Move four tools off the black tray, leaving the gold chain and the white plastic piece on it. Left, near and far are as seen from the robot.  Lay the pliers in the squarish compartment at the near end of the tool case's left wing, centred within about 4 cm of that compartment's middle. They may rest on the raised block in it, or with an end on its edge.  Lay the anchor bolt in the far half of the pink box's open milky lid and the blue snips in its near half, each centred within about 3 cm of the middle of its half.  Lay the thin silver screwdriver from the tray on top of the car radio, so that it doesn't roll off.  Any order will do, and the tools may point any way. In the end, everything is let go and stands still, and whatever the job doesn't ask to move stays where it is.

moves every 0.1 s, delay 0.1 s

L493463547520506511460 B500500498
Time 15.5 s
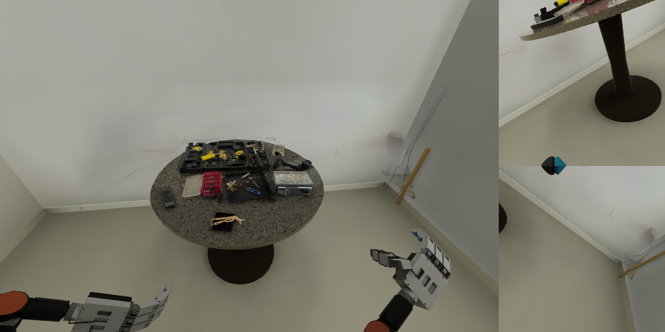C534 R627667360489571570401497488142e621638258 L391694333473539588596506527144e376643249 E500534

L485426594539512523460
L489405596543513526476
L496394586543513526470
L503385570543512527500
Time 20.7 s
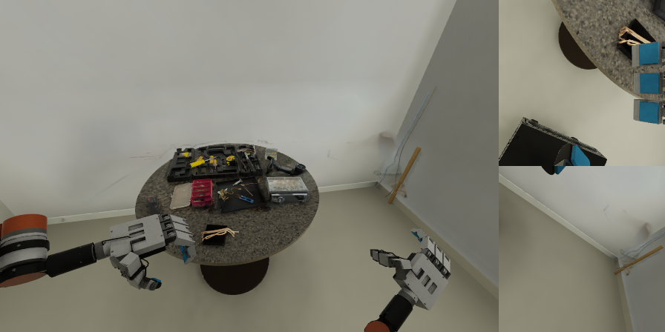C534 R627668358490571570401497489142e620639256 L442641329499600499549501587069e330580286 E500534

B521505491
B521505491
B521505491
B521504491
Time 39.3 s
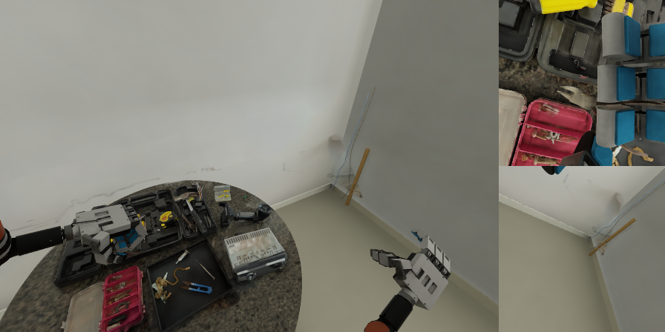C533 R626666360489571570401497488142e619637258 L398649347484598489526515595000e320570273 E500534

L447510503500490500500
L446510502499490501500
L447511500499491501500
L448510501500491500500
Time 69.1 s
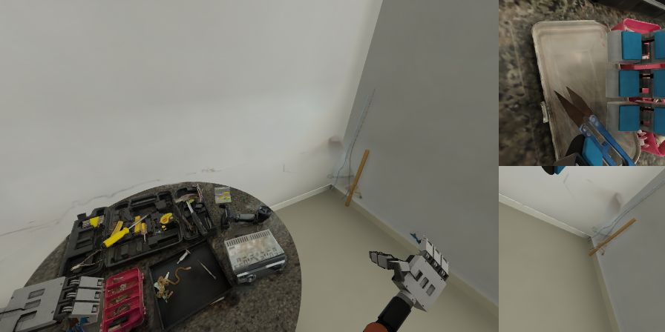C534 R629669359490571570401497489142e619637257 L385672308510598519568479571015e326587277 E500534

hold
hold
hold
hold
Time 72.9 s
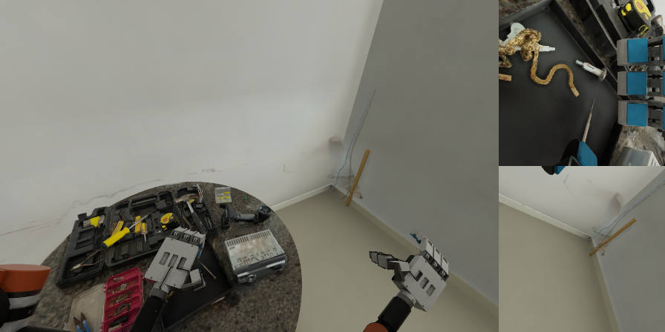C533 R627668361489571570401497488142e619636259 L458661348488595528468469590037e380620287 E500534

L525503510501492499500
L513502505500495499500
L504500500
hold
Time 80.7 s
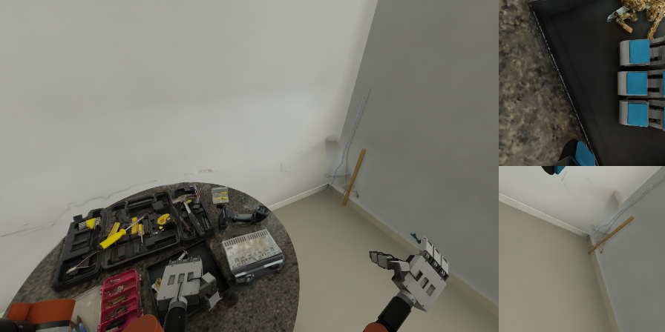C534 R629669359490571570401497489142e619637257 L465674327504598479435518574040e401630274 E500534

B500500506
B500500506
B500500506
hold
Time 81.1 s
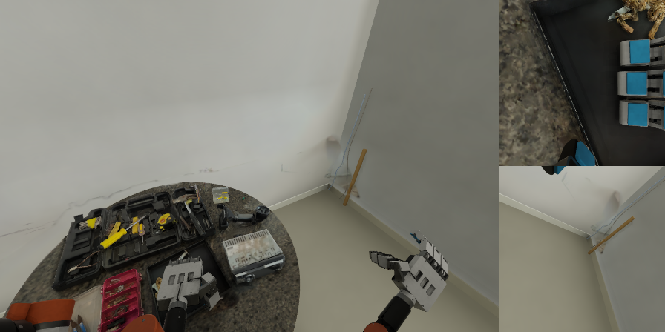C534 R629669359490571570401497489142e619637257 L465674327504598479435518574041e401630274 E500534

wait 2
L499500500 B500500505
L499498500 B500500506
L499498500
L500498500
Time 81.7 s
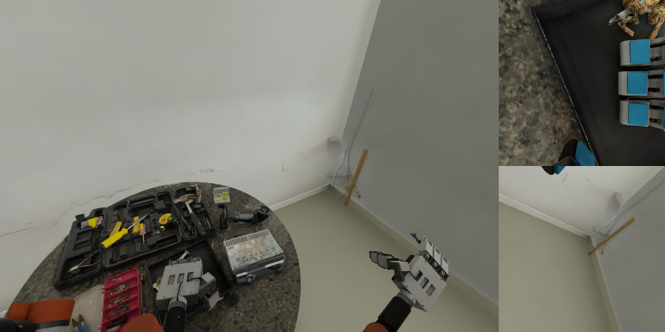C534 R629669359490571570401497489142e619637257 L464674326504598479435518574042e401630274 E500534

L500497500
L500497500
hold
hold
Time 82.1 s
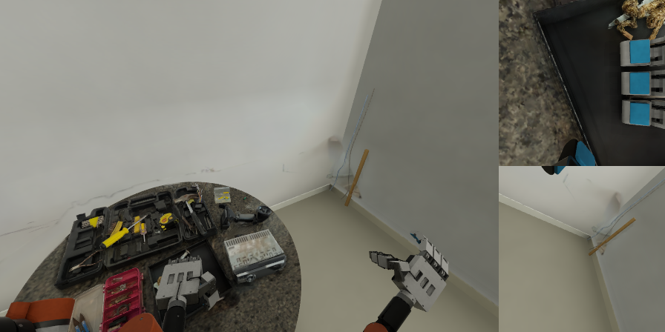C534 R629669359490571570401497489142e619637257 L464673326504598479435518574044e401630275 E500534

hold
hold
L500498500
L501497500
L502496501
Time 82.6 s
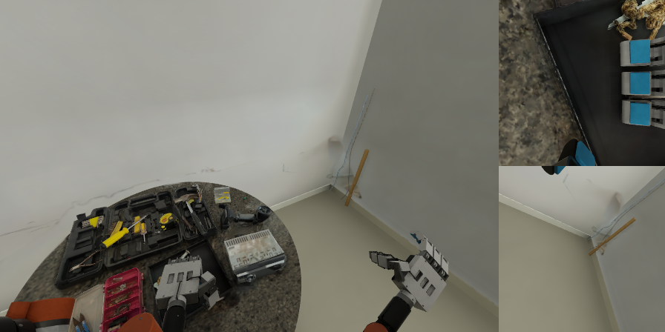C534 R629669359490571570401497489142e619637257 L464673326504598479435518574044e401630275 E500534

L502496501
L501498500
hold
hold
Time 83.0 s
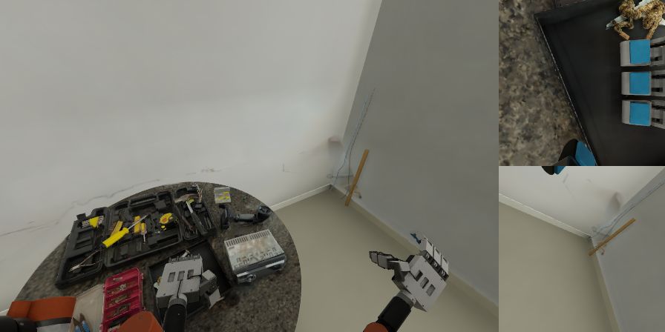C534 R629669359490571570401497489142e619637257 L465671327504598479435518574044e402630275 E500534

hold
L499501504499500500485
L498502507498500500485
L497502508498499499486
L497503508498499499486
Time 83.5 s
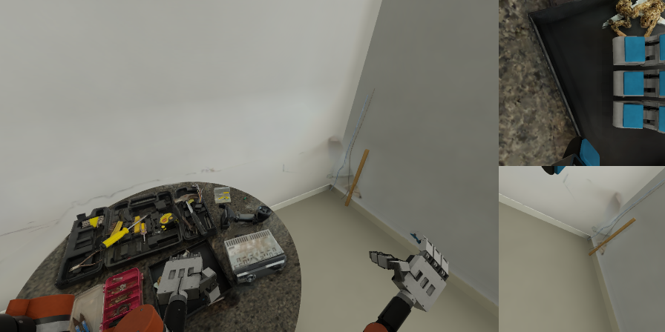C534 R629669359490571570401497489142e619637257 L465672328504597477435520573021e401629276 E500534

L497505508497500499500
L497506508497500499500
L498503505
L499501502
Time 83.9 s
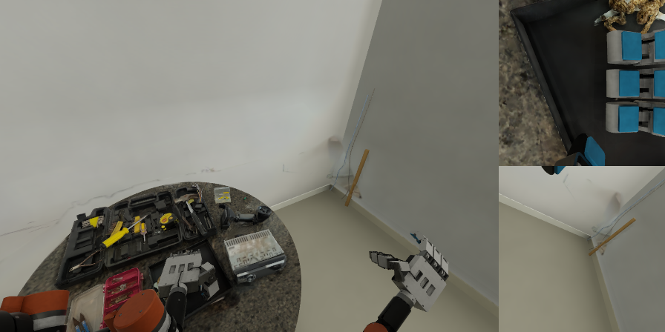C534 R629669359490571570401497489142e619637257 L464674332505596473435524572013e400629278 E500534

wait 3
L500501500
L500503501
L500504501
L499504501500500499500
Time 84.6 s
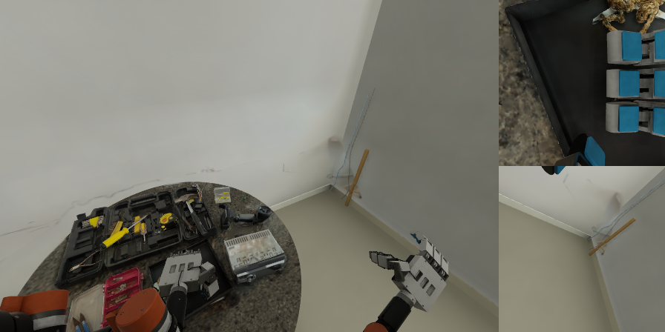C534 R629669359490571570401497489142e619637257 L464675332505596473435524572013e400629278 E500534

L499502501
hold
hold
hold
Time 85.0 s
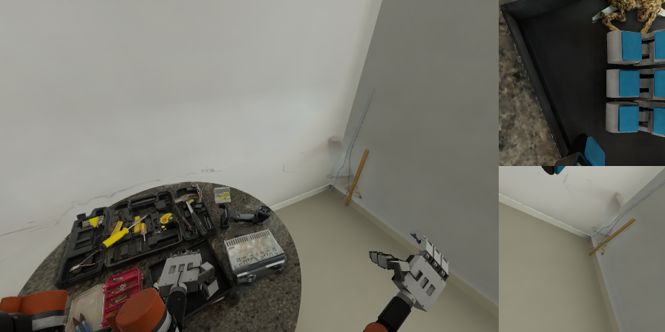C534 R629669359490571570401497489142e619637257 L463676332506596473435524572013e399629278 E500534

L501501500
hold
L501501500
L501502500
L500502500
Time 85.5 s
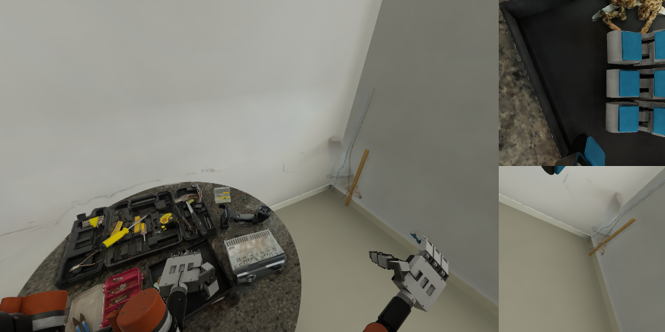C534 R629669359490571570401497489142e619637257 L464676333506596473435524572013e399629277 E500534

L500502500
L500503500
L500503499
L500502499
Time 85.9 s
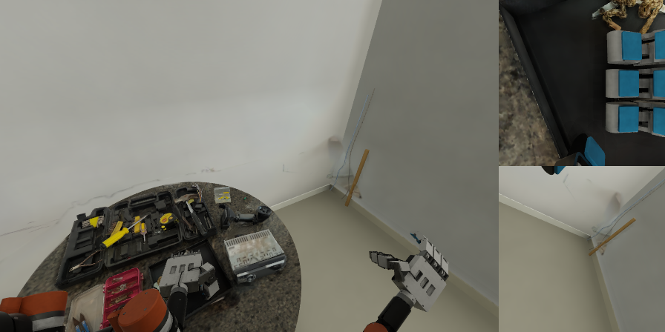C534 R629669359490571570401497489142e619637257 L464677333506596474435524572012e399629277 E500534

hold
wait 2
L500502500
L500503500
L500503499
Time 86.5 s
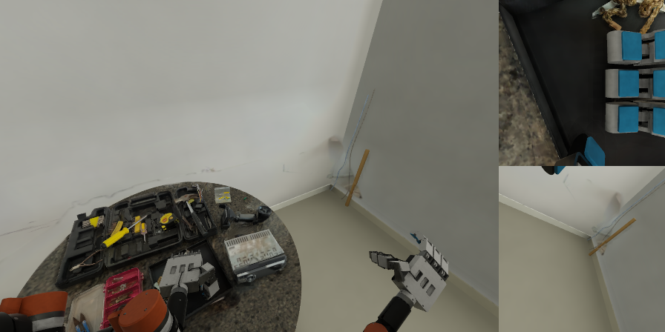C534 R629669359490571570401497489142e619637257 L464677333507596474435524572012e399629277 E500534

L500503499
L499501499
L499499499
L500497499
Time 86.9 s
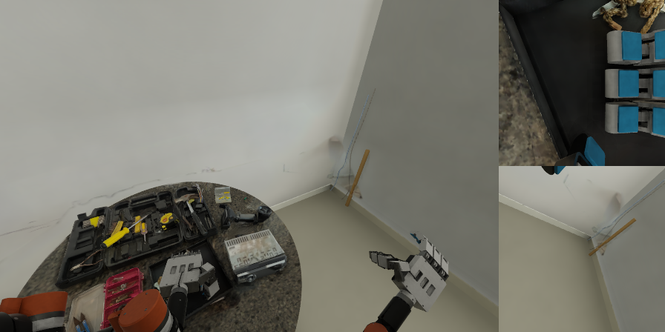C533 R627668361489571570401497488142e619636259 L463676333507596474434524571012e399628277 E500534

L500496500
L500498500
hold
hold
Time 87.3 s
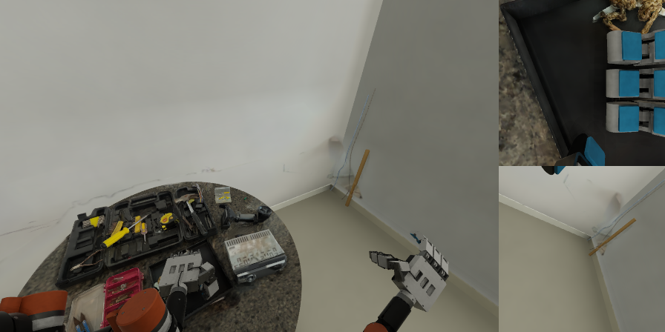C533 R627668361489571570401497488142e619636259 L462675333507596473434524571013e399628277 E500534

hold
L501498500
L501496500
L502497500
L503498501
L502499501
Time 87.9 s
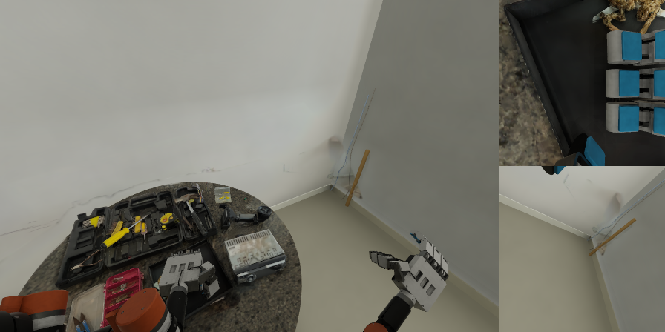C533 R627668361489571570401497488142e619636259 L463674333507596473434524571013e399627277 E500534

hold
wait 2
L502492500500502500500
L503484501500503500500
L504482503500504500500
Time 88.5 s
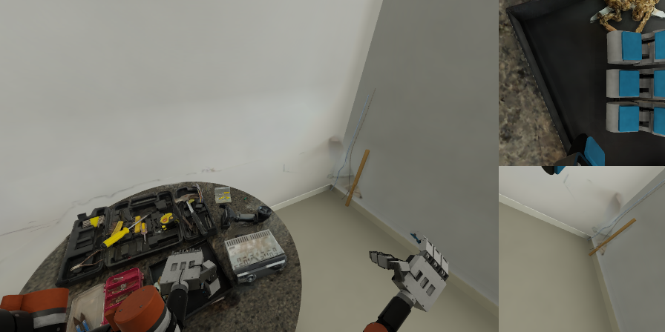C533 R627668361489571570401497488142e619636259 L464671333506596473436524572013e399627278 E500534

L505482503500505499500
L508479504501505499500
L511476506501506500500e501485519
L516477508500507500500e503482522
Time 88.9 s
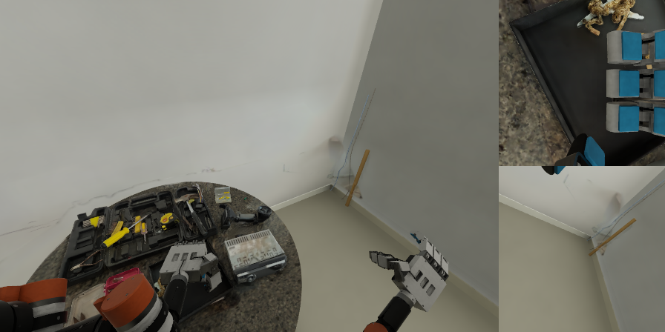C533 R627668361489571570401497488142e619636259 L467663334504596473441525577013e399624283 E500534

L519478511500507500500
L525485513500510500500
L530492514501513500500
L531497514501513499500
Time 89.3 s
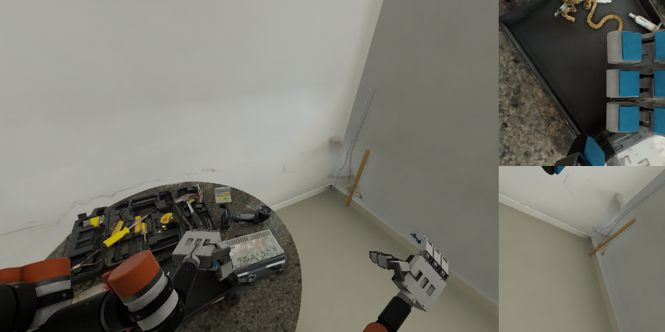C533 R627668361489571570401497488142e619636259 L477655339500596472454524585013e402617290 E500534

L532500515500512500500e508485512
L533501515500512500500e512484511
L533501515500512500500
L531502515500511500500
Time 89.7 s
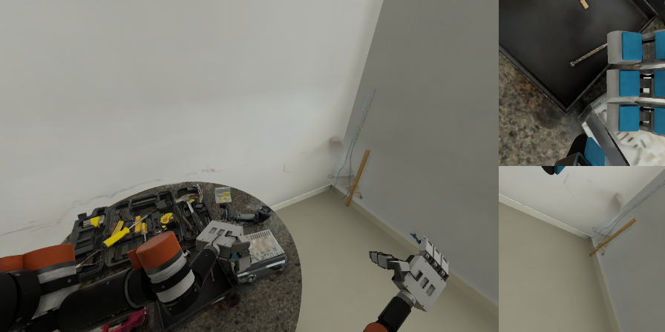C533 R627668361489571570401497488142e619636259 L491655345495596473471524593013e406611294 E500534

L530501514500511500500
L524501511500509500500
L518500508500506500500
L509500504500503500500
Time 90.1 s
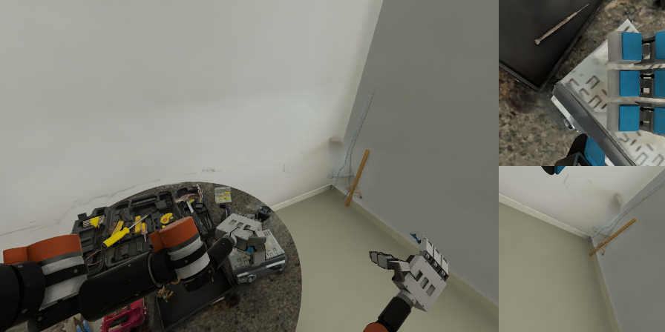C533 R627668361489571570401497488142e619636259 L503656351491596474486524596014e411606296 E500534

L502500501
hold
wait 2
L488499502505498501500
L476497505510496501500
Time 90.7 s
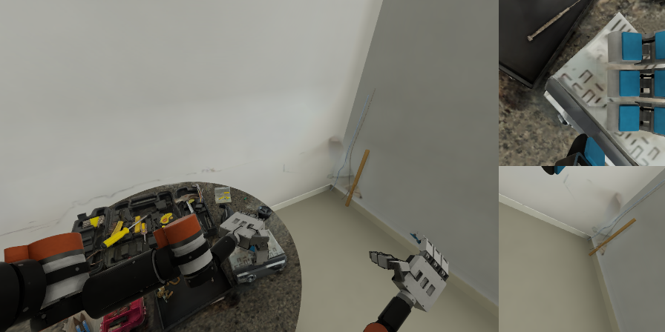C534 R629669358490571570401497489142e619637257 L505657351490597476488523597014e412607296 E500534

L469498505513496501500
L464498506516495502500
L464499506516494502500
L465498505515495502500
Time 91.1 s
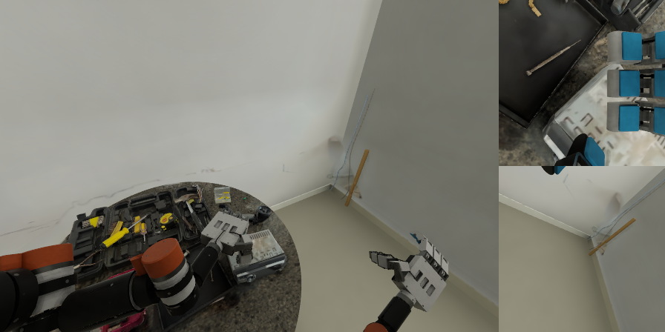C534 R629669359490571570401497489142e619637257 L491655354490599497480501598014e402614294 E500534

L466502504515495502505
L467504504516494501505
L473513499513496502500
L476521497511497503500
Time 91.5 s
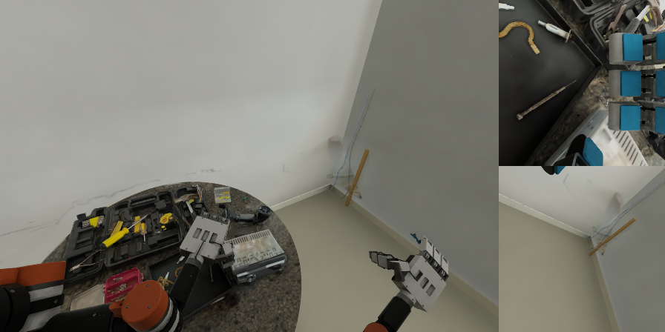C534 R629669359490571570401497489142e619637257 L477656356488597520472477593016e395621288 E500534

L482523497509497503500
L488523496507498503500
L494521497504499502500
L497518498
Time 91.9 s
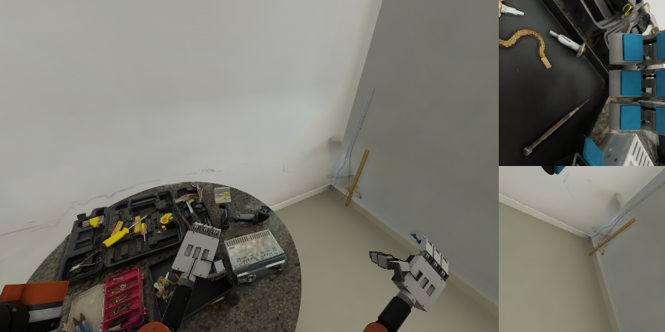C534 R629669359490571570401497489142e619637257 L470665355483593532469464588017e394626282 E500534

L499517499
L500517500
L500509500
hold
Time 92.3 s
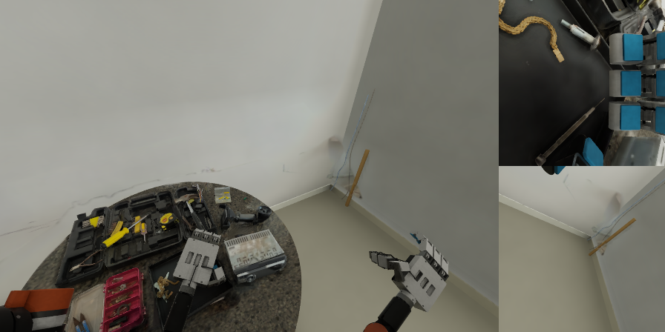C534 R629669359490571570401497489142e619637257 L469672355483593532469464588017e396628279 E500534

hold
hold
L500504499
L501509499
L500508499499501499500
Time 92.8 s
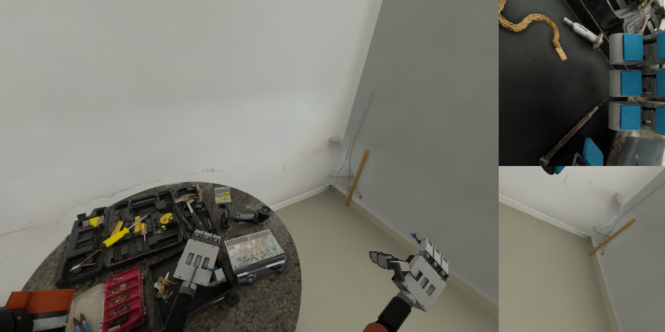C534 R629669359490571570401497489142e619637257 L469674355483593532469464588017e396628279 E500534

L498504499499503499500
L496501500500504500500
L496500500500505501500
L496500499500505500500
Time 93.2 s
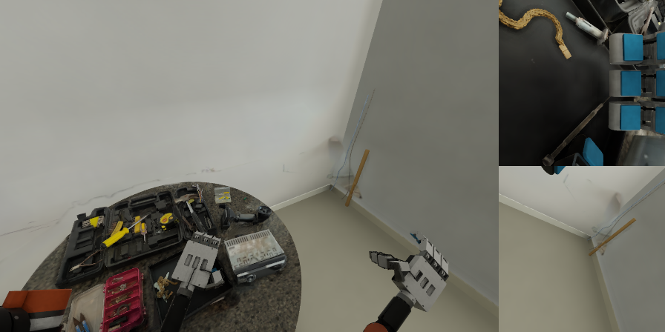C534 R629669359490571570401497489142e619637257 L468675355485593532474465590017e394628280 E500534

L496500499500505500500
L497500500500505501500
L498500501501504500500
L498500500501504500500
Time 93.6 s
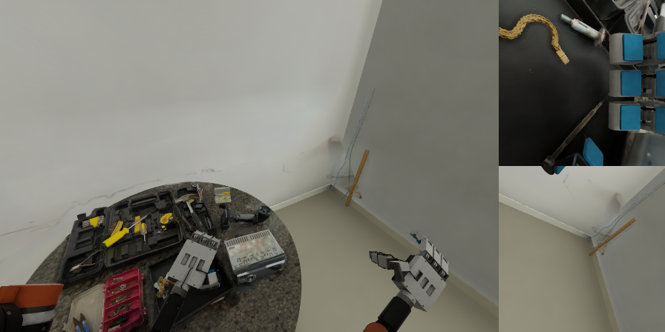C534 R629669359490571570401497489142e619637257 L467675354488593533481465592017e388627282 E500534

L499500500500504500500
L499500500500504500500
L498500500500504500500
L498499500500504500500
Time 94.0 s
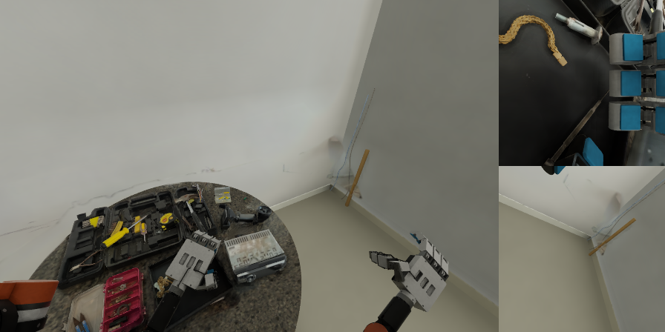C534 R629669359490571570401497489142e619637257 L467675354490593534486465593017e384626283 E500534

L499499500500504500500
L499500501500504500500
L498500501500504501500
L498500500500504501500
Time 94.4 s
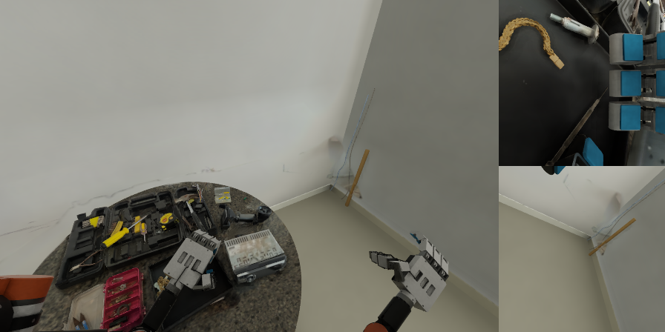C534 R629669359490571570401497489142e619637257 L467675354492593535492465593017e381624285 E500534

L499500500500504500500
L499500500500504500500
L498499500501504500500
L500497500498500500500
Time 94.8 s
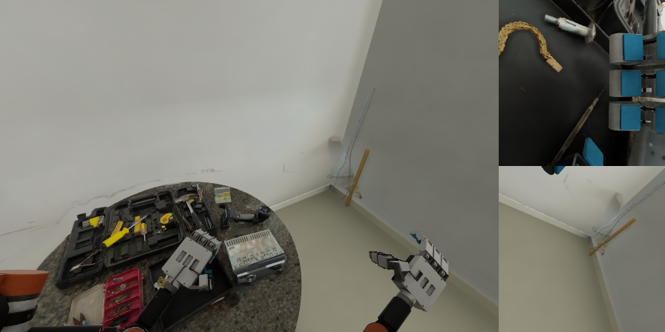C534 R629669359490571570401497489142e619637257 L466675354495593535498465594017e378622287 E500534

L501495499495496500500
L502489496493494499500
L501486493491492500500
L501486492490492499500
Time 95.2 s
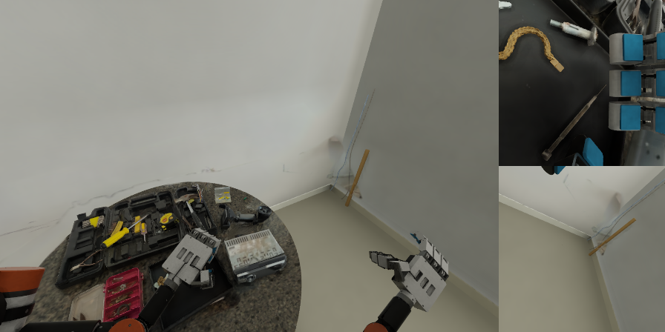C534 R629669359490571570401497489142e619637257 L466672353492596527492473596017e377621288 E500534

L501487493490493499500
L501492497495496499500
L501497500e500503497
hold
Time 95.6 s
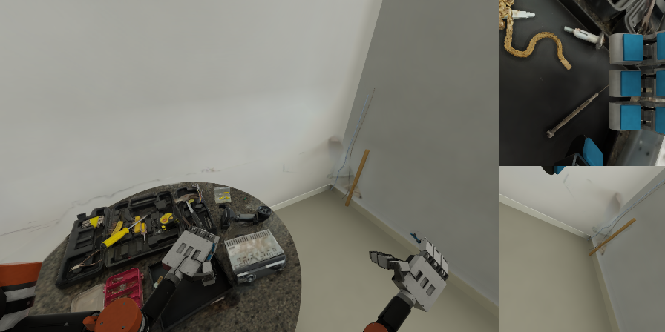C534 R629669359490571570401497489142e619637257 L466668350491598516484483597017e378620289 E500534

hold
hold
hold
L501501497496495499500
L503502494491489498500
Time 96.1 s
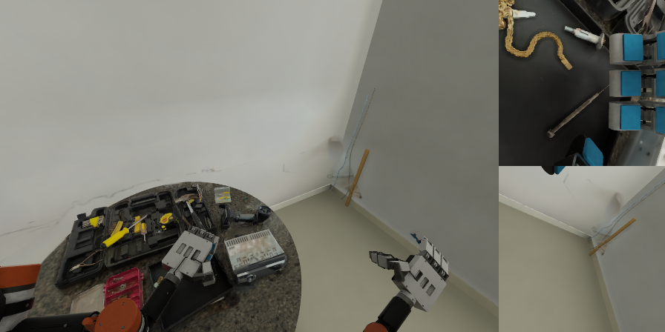C534 R629669359490571570401497489142e619637257 L466669350491599514482484597017e379621288 E500534

L505501492490488497500
L505501492490487497500
L505502492489487497500
L505502491489488497500
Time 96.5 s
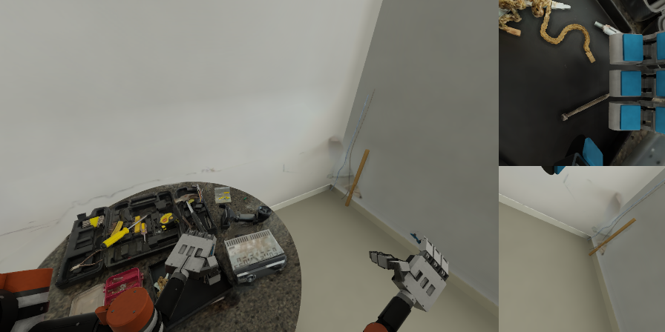C534 R629669359490571570401497489142e619637257 L467670347493600497463500593017e388623287 E500534

L504502492490487497500
L505502492490487497500
L504503492489487497500
L504503493490487497500
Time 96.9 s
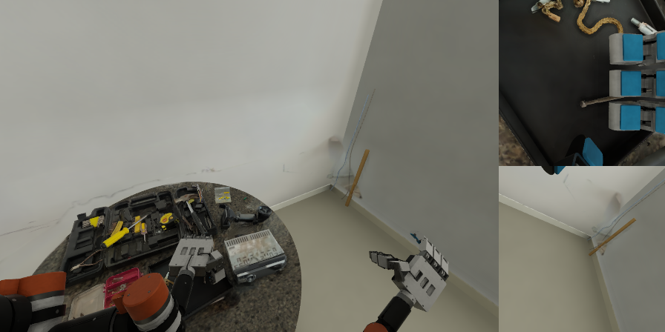C534 R629669359490571570401497489142e619637257 L469671343499598480446516582017e398624285 E500534

L504504494493492498496
L503506495496496499500
L501509497
L501510498
